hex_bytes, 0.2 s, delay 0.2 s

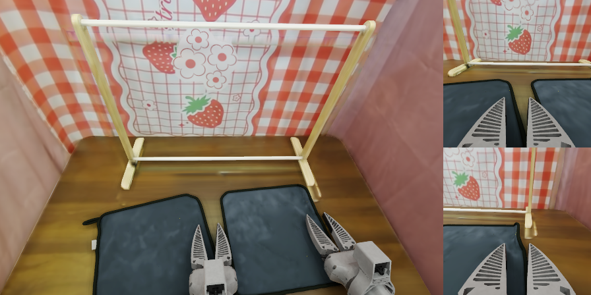R 301 590 272, -14 33 93, 99 0 15, 43. L -8 590 235, -10 33 94, 99 0 11, 43. Camera 609, 3 74 67, 100 -4 0

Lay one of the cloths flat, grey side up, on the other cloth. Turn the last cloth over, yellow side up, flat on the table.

8088027FF8058087FFFFF7FE8047FE7F38087FDFFF
